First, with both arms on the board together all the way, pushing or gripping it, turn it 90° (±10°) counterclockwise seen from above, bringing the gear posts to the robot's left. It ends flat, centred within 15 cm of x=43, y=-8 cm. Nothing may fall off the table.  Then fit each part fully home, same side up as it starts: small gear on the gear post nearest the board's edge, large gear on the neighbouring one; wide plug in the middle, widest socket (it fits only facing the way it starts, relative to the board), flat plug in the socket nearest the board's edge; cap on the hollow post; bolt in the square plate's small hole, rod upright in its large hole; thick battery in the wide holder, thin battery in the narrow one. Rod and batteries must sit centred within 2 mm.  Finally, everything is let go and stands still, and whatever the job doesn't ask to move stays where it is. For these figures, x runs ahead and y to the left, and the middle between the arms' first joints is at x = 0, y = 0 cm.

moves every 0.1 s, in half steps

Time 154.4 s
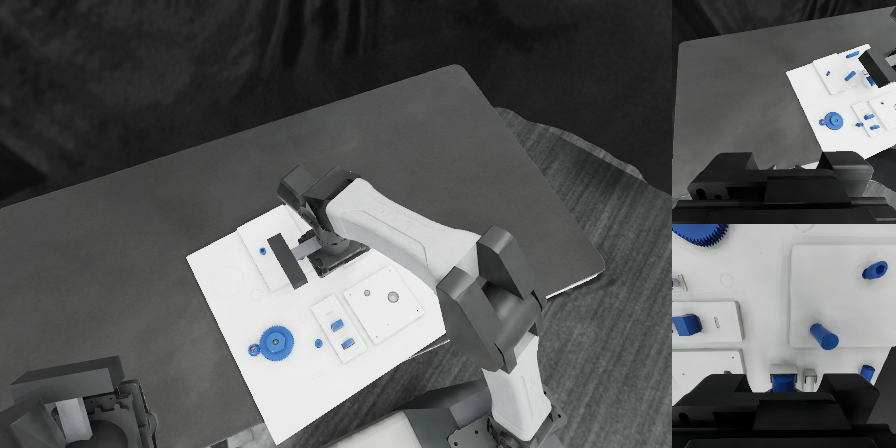C565 R509685322502600502449499586029 L436650247490582556598499518030

R495504494494498510490
R493504495494498510490
R495504494495498507490
R495504494495498507490
R495504494495498507490
R493504495495498507490
R495504494495498507490
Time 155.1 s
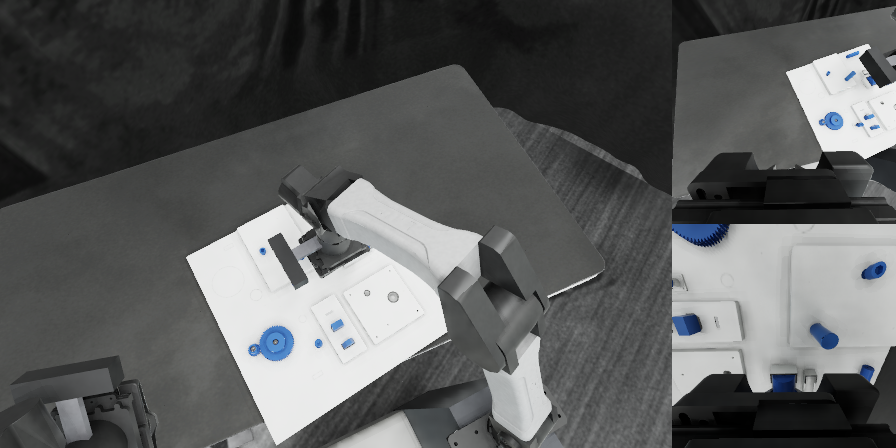C565 R509685322501600502449499586029 L436650247490582556598499518030

R495504494495498507490
R495504494495498507490
R495502494494498505490
R495502494495498504490
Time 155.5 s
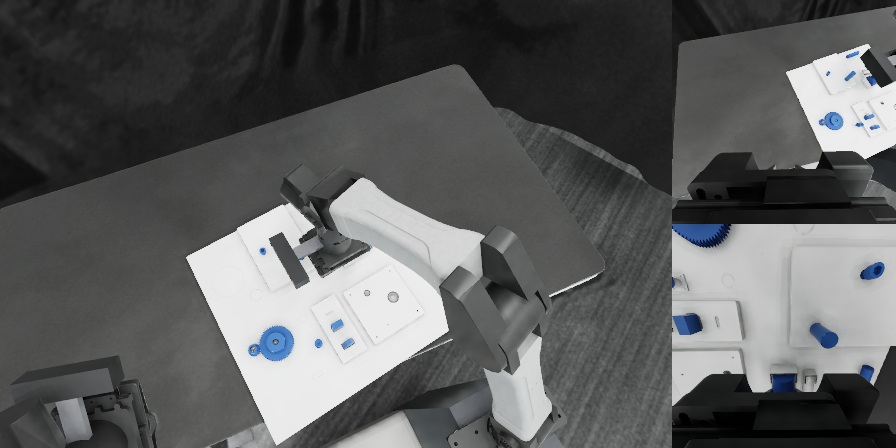C565 R509685322500600501449499586029 L436650247490582556598499518030

R495502494495498504490
R495502494495498504490
R495502494495498504514
R495502494495498504505
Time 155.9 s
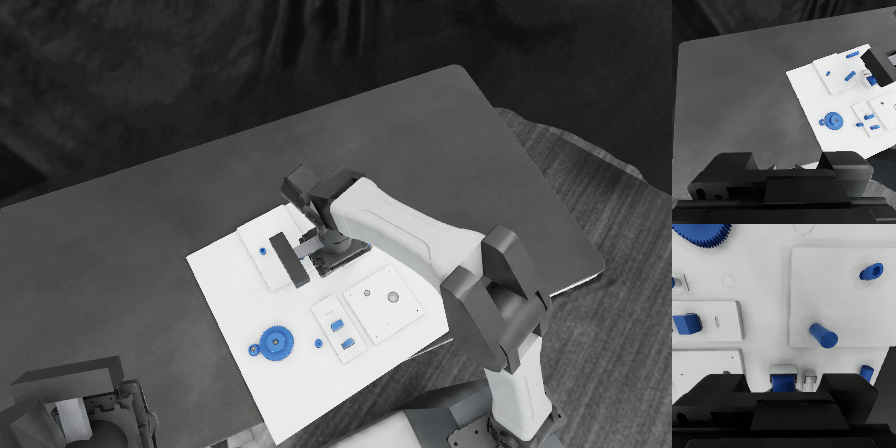C565 R509685322499600500448499586036 L436650247490582556598499518030

R496500495495500504520
R500494500498500501510
R505494497497502499515
R513496489494502496500
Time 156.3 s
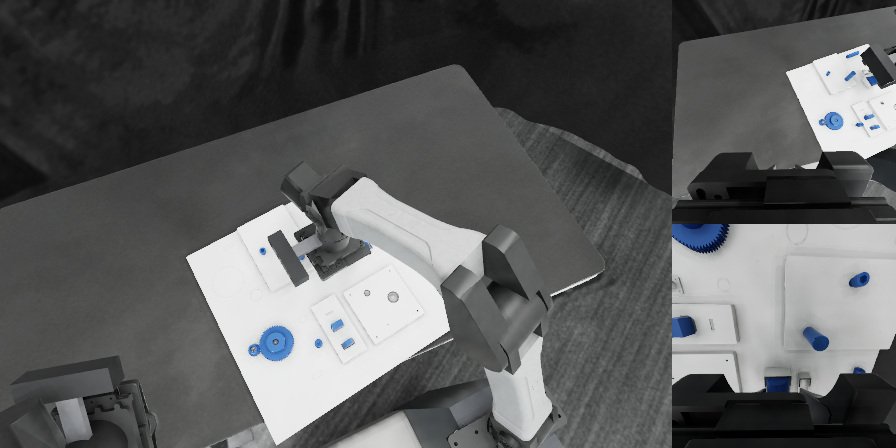C565 R507685323495600502447496585051 L436650247490582556598499518030

R514494491495502494500
R515492490493502495500
R515484490493502495500
R514474491495502494500
R511458495496502495500
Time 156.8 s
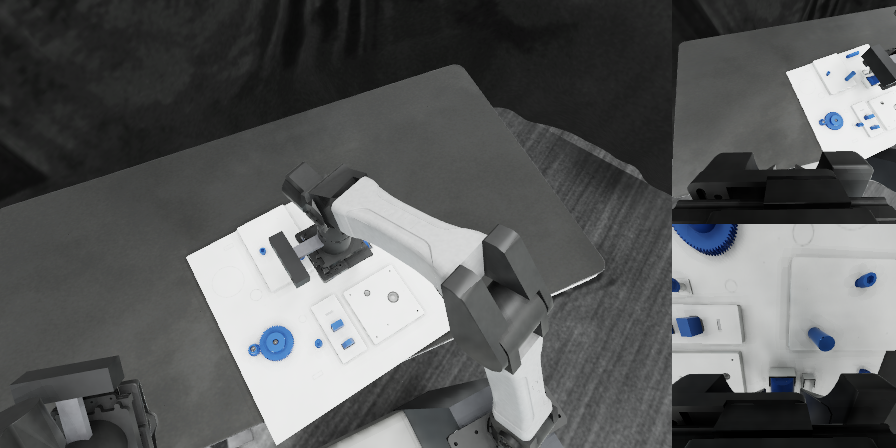C565 R508685321496600498447499585052 L436650247490582556598499518030

R507442505
R494438525502502508500
R491444536500502513500
R486460553496502524500
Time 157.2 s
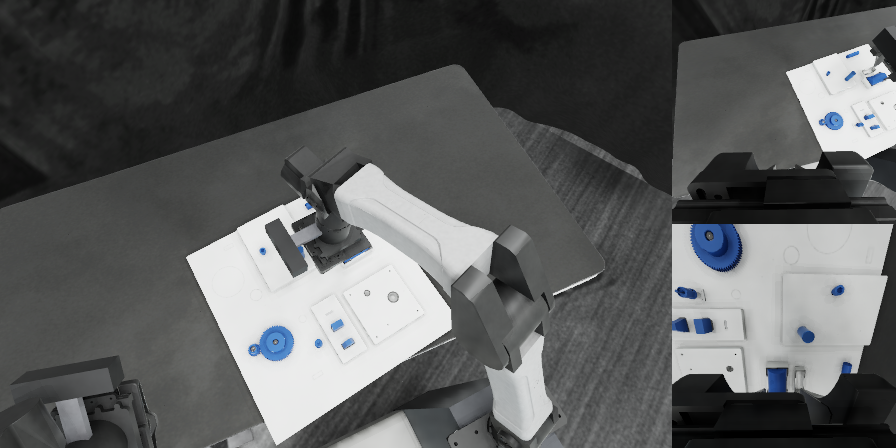C565 R506678324489599498448496585052 L436650247490582556598499518030

R480474565493502532500
R473494573491502536494
R469506573488502539494
R463510571489500541484
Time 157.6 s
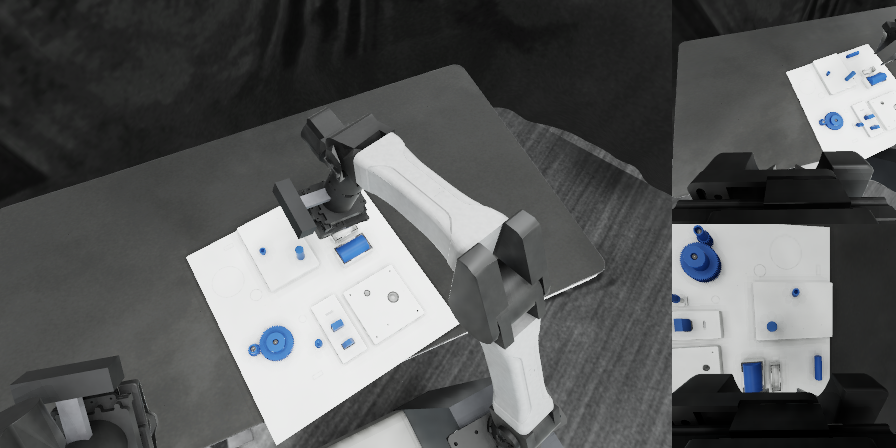C565 R502676335470595493452491588041 L436650247490582556598499518030

R461508566492500539490
R463502558496500533494
R464502550498500528500
R469502546501500524492
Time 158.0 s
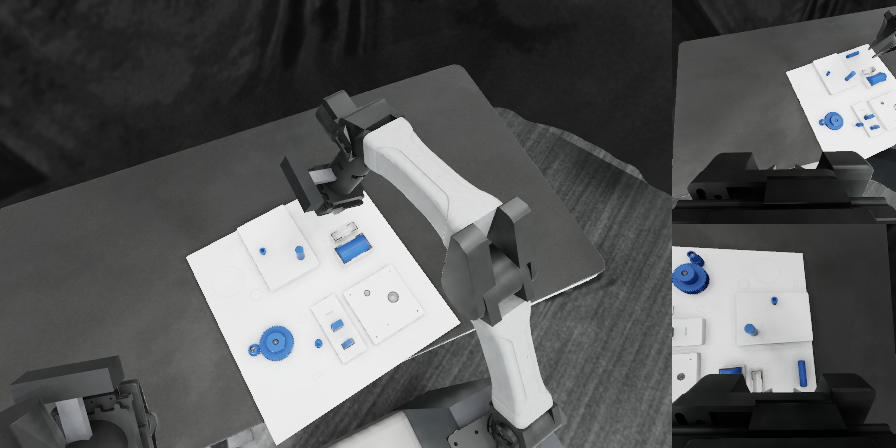C565 R498678342454588488455488589031 L436650247490582556598499518030

R476504543501502520495
R484506541502502514500
R487506542503504512500
R489504537504502509500
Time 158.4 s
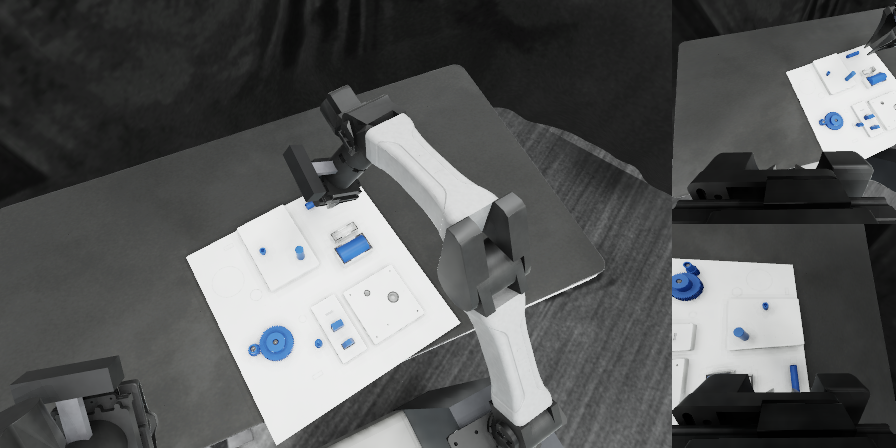C565 R495679345447583487457487589026 L436650247490582556598499518030

R491504536504502509500
R491506536506504508500
R493508537506504508500
R496506533504504505500
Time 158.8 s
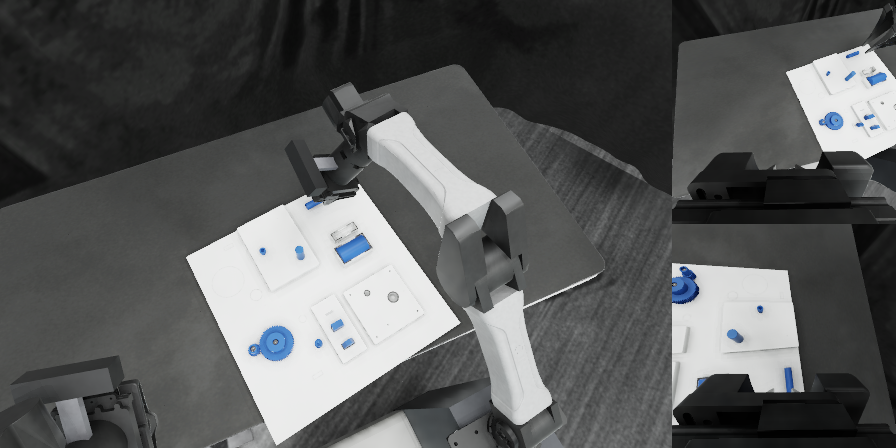C565 R494679346442581486458485590026 L436650247490582556598499518030

R499508530
R501508526
R503506521505504497500
R504504518505504497500
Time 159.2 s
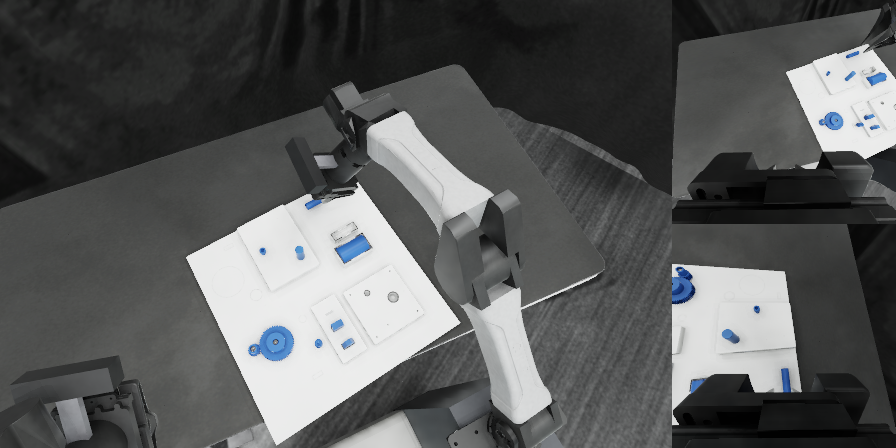C565 R493680348441580486458484590026 L436650247490582556598499518030

R506504517505504497500
R506504517505502497500
R507504514
R506504513
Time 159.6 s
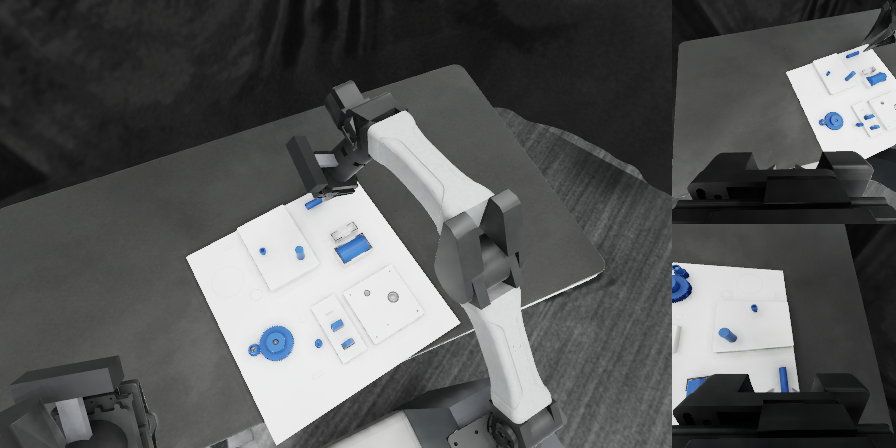C565 R493680349441580488459483590026 L436650247490582556598499518030

R504502509
R503500505
hold
hold
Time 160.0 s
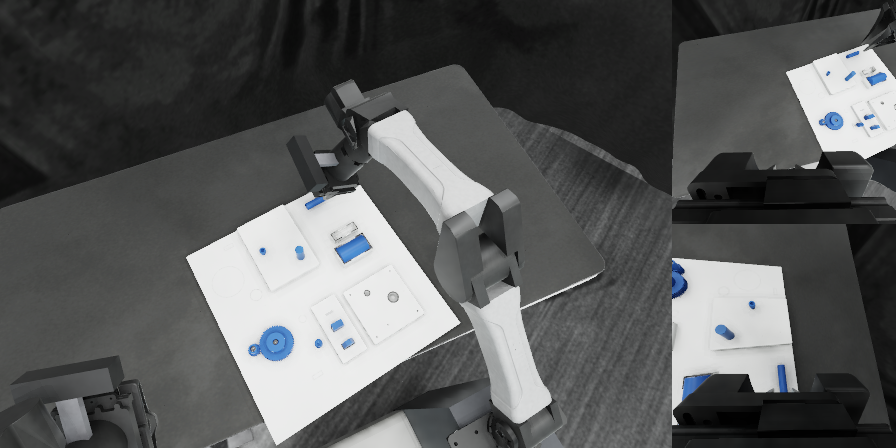C565 R494680350442580489459483590026 L436650247490582556598499518030

hold
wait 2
R495504498
R490508498
R483518497
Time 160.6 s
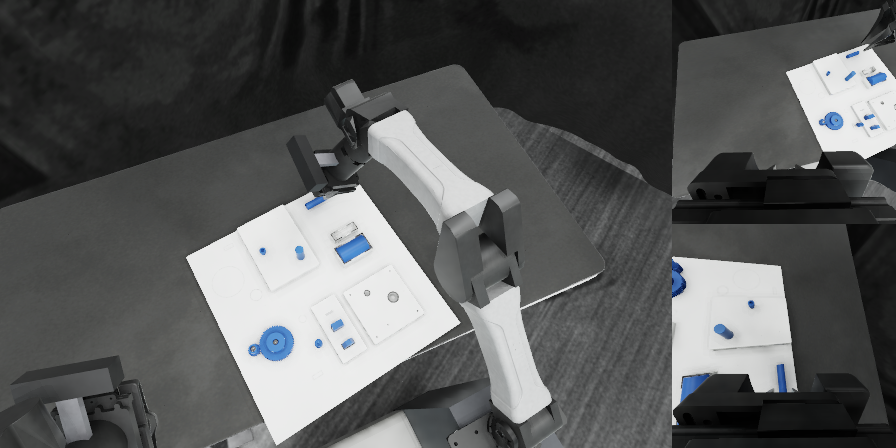C565 R494680350442580490459482590026 L436650247490582556598499518030

R483526497
R483532497
R485534492
R487536486495502498500
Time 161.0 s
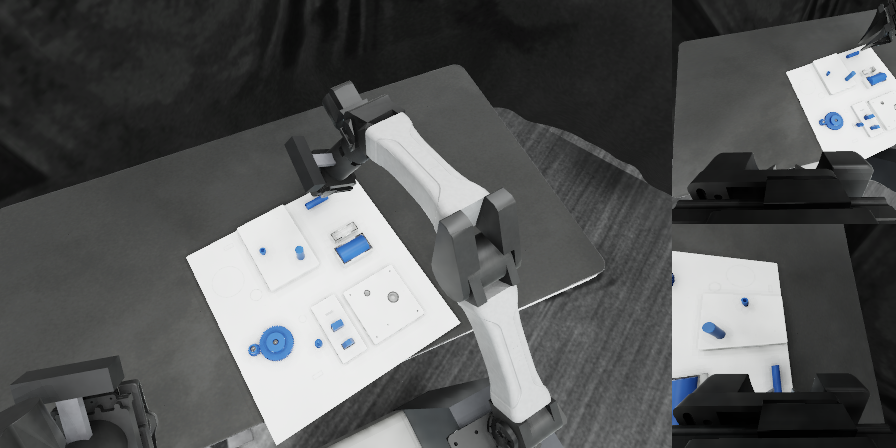C565 R492682352441580492460480589026 L436650247490582556598499518030

R488536484493502499500
R491536482492500497500
R492530484495500498500
R495532485495500498500
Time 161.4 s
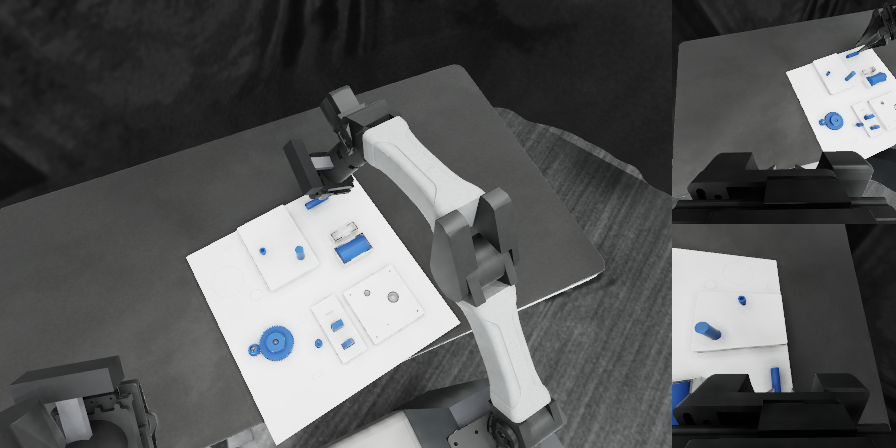C565 R491685352441580492460480589026 L436650247490582556598499518030

R496528482494500496500
R496522482494500496500
R496518482494500496500
R496518482494500496500
R497518484494500496500
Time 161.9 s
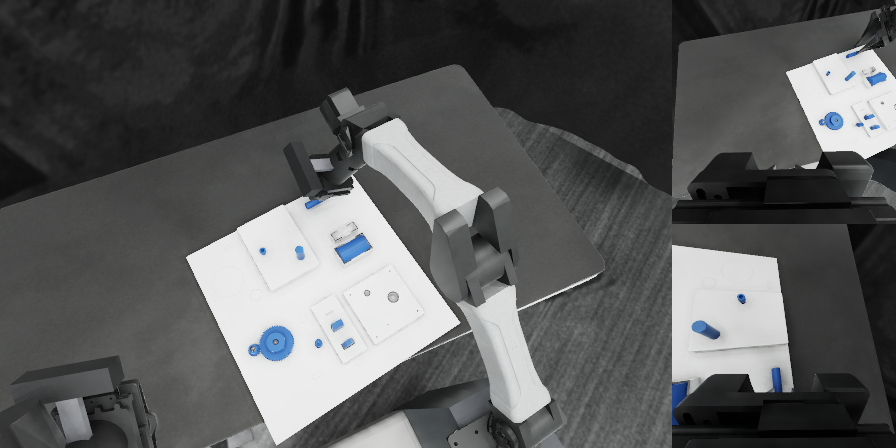C565 R491686352441580492460480589026 L436650247490582556598499518030

R497518484493500499500
R497518484493500499500
R498516487495500498500
R498508492496500500475
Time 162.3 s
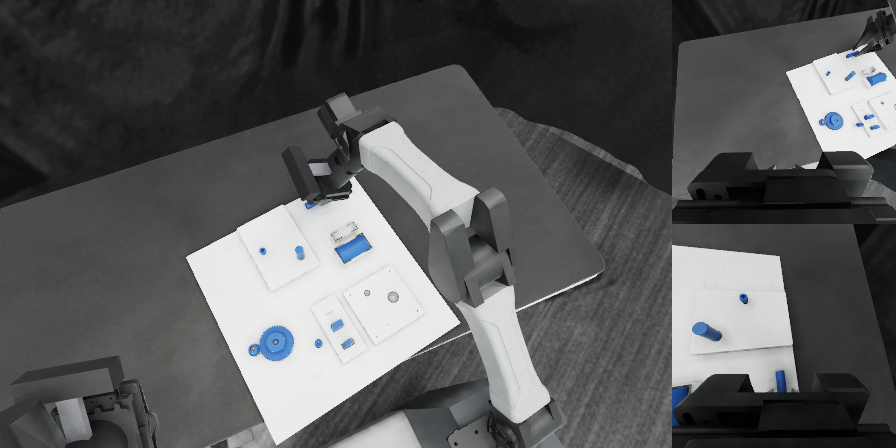C565 R491688350442581490460483590020 L436650247490582556598499518030

R498502496498500501475
R500498500500500500487
R500498500500500500489
R500498500500500500489
R500498500500500500489
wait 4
R500494500
R500492500
R500482500
R500472500
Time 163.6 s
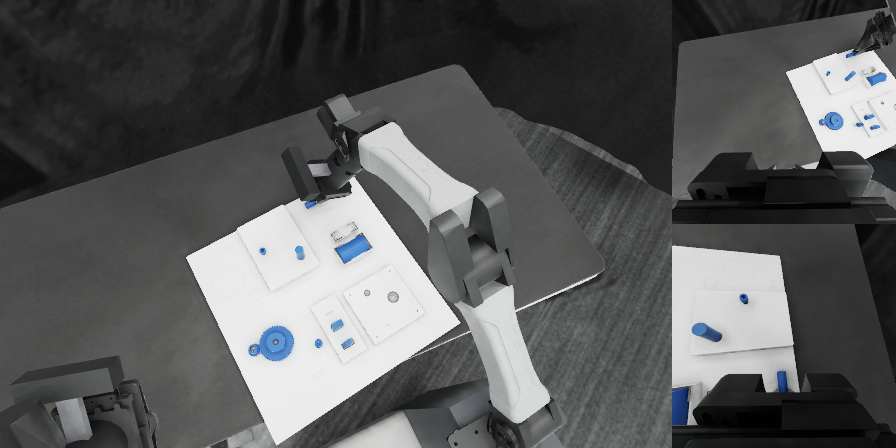C565 R491688350442581490460483590012 L436650247490582556598499518030

R502454499
R501440497
R511436486498498496490
R523436473496496491490
